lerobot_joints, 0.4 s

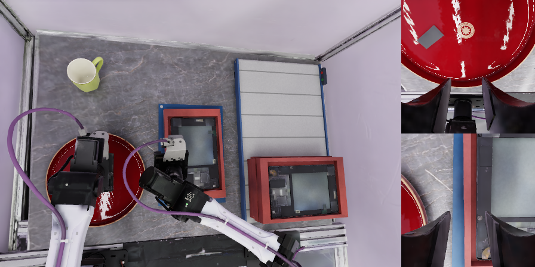R joints 58 126 108 -47 35 47, 324 84 92, 66 1 -75, 5 -100 4, 45. L joints -4 89 75 -69 -2 -4, 266 288 132, 13 2 -99, 1 -100 -1, 40. Camera 307 171 900, 13 -23 -96, -1 -97 23
{"right_j1.pos": 57.9, "right_j2.pos": 126.0, "right_j3.pos": 107.5, "right_j4.pos": -46.9, "right_j5.pos": 35.5, "right_j6.pos": 47.0, "right_grip.pos": 54, "left_j1.pos": -3.9, "left_j2.pos": 89.2, "left_j3.pos": 75.0, "left_j4.pos": -68.6, "left_j5.pos": -1.9, "left_j6.pos": -4.4, "left_grip.pos": 48}

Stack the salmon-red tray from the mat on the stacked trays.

{"right_j1.pos": 56.8, "right_j2.pos": 129.1, "right_j3.pos": 103.5, "right_j4.pos": -36.0, "right_j5.pos": 37.7, "right_j6.pos": 43.7, "right_grip.pos": 54, "left_j1.pos": -3.9, "left_j2.pos": 89.2, "left_j3.pos": 75.0, "left_j4.pos": -68.6, "left_j5.pos": -1.9, "left_j6.pos": -4.4, "left_grip.pos": 48}
